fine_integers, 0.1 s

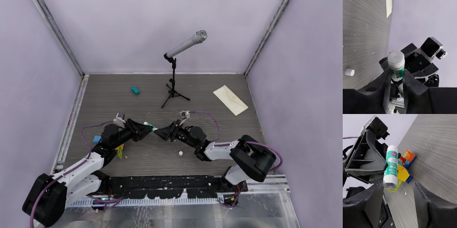R 230 30 165, 53 85 0, 55 -34 -76, 44. L 238 77 174, 64 -74 -20, 14 -15 98, 18. Camera -145 -3 951, 51 -3 -86, -2 -100 2
23003,3026,16528,-16547,-1184,-9784,4398,23757,7688,17383,16881,6366,5114,1849

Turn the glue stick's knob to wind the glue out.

23463,3041,17895,-16451,-6274,-14388,4408,23970,7697,17908,16670,6399,5267,0
